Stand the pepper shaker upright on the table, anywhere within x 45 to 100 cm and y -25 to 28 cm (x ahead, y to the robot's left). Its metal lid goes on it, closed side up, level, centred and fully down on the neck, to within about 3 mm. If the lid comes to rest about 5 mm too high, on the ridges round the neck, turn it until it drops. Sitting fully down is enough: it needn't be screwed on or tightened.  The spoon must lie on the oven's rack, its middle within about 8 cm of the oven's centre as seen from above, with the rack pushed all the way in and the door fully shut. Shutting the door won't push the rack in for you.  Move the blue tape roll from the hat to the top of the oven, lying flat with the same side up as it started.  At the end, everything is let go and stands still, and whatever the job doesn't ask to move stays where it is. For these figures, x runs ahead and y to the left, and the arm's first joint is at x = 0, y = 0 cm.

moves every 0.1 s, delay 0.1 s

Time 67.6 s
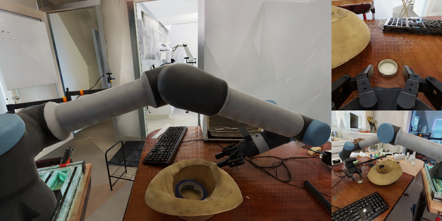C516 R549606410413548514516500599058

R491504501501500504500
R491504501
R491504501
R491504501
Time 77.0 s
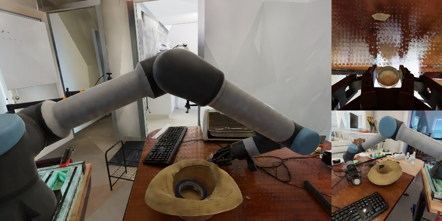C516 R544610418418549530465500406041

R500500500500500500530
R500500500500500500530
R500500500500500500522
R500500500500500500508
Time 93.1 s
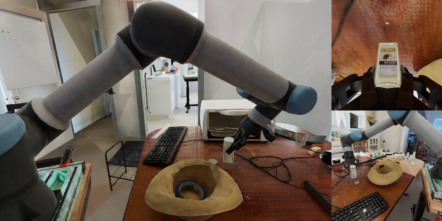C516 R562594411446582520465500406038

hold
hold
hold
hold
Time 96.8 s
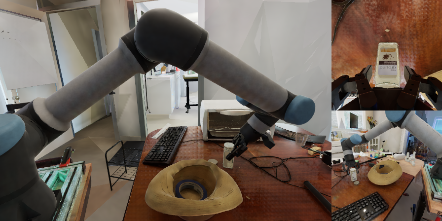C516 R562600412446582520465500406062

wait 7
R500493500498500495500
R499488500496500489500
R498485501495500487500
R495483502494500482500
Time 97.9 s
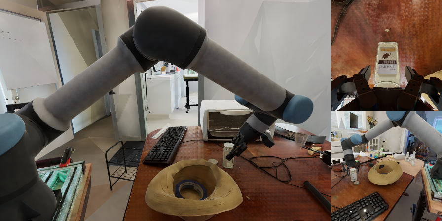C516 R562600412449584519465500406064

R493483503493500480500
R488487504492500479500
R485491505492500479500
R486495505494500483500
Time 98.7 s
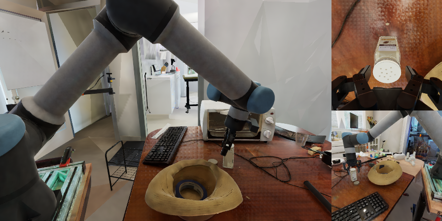C516 R557596413474596510465500406064

R487502505496500490500
R488501505497500491500
R489501504497500492500
R490501504497500492500
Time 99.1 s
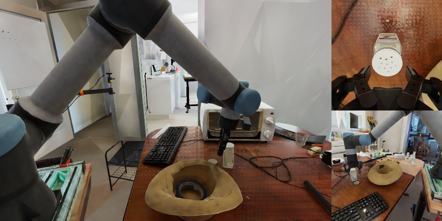C516 R554597414483598506465500406064

R491501503498500493500
R492500503498500493500
R493500502498500495500
R494499502498500495500
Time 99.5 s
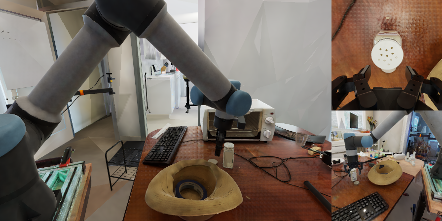C516 R552598415489599504465500406064

R494499502498500496500
R495499502499500496500
R495500502499500496500
R495500502499500496500
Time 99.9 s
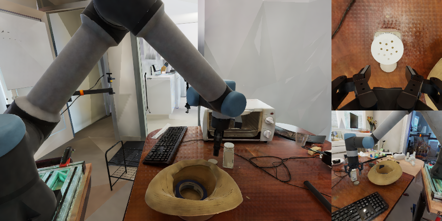C516 R550598416492600503465500406064

R496500502499500496500
R496499501499500497500
R496499501499500497500
R496499501499500497500
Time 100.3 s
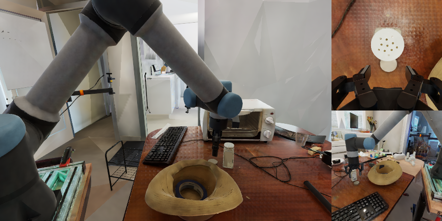C516 R549598416495600502465500406064

R496499501499500497500
R496499502499500497500
R496499502499500497500
R496499502499500497500
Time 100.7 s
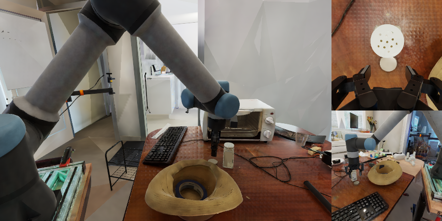C516 R549599416497600501466500406064

R496499501499500497500
R497499501
R497498500
R498498500
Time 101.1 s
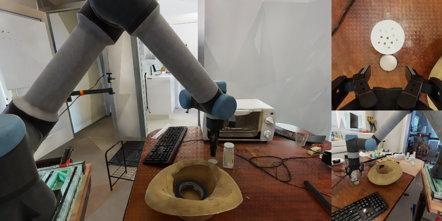C516 R548599417499600500466500406064

R499498500
R499498500
R499498500
hold
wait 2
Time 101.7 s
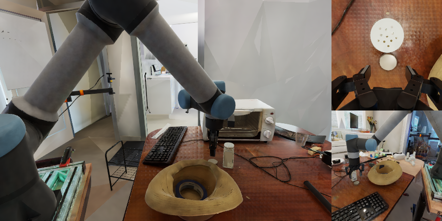C516 R547599417500600500466500406064

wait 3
R501514501
R500539501
R499553501
R499548501
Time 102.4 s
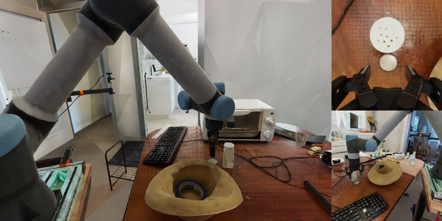C516 R547601417500600500466500406064

R499536501
R498522500
R499513500
R499508500
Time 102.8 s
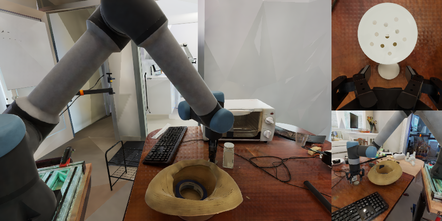C516 R547610417500600500466500406064

R499506500
R499504500
R500502500
hold
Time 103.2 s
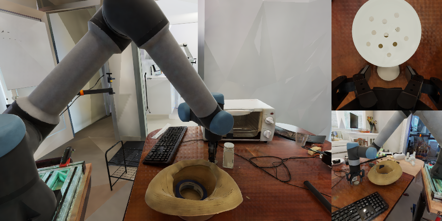C516 R547611417500600500466500406064

hold
hold
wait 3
R500499500500500500460
R500499500500500500460
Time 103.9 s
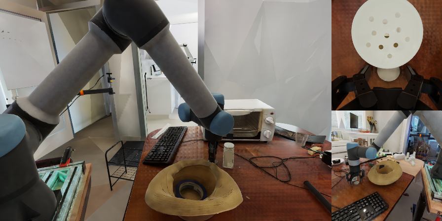C516 R547612417500600500466500406064

R500499500500500500460
hold
R500499500500500499460
R501499500500500499460
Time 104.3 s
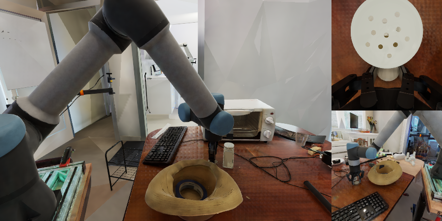C516 R547612417499600500466500406041

R501499500500500499460
R500499500500500500460
hold
hold
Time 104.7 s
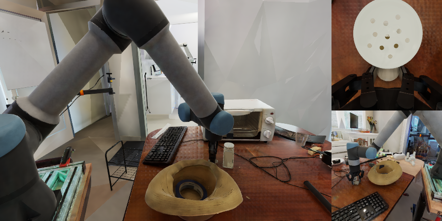C516 R547611417500600500466500406041

hold
hold
R499502500
R499503500
R500503500
R500503500
R500503500
R500503500
R500503500
R500503500
R500503500
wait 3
R503483500
R509442499
R511401497
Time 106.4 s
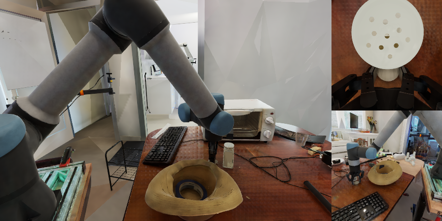C516 R547611417500600500466500406041

R511388496
R508407496
R505435497
R503462498
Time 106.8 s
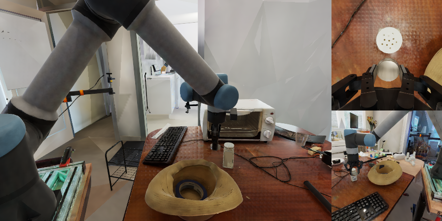C516 R549592417499600500466499406041

R502479499
R502488499
R502491499
R502494499
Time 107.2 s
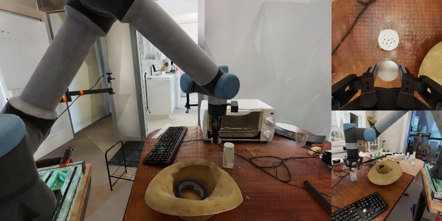C516 R550584416499600500466500406041

R501496499
hold
hold
hold
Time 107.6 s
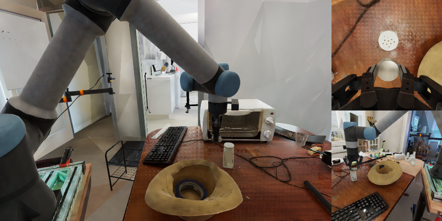C516 R550582416500600500466500406041

hold
R500502500
R499502500
R499502500
R499502500
R499502500
R499502500
R505502498
R511502496
R513502495
R517501494
R519500494
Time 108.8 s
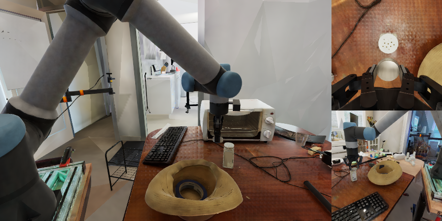C516 R552583415500600500466500406041

R518500494
R519500494
R518500494
R518500494
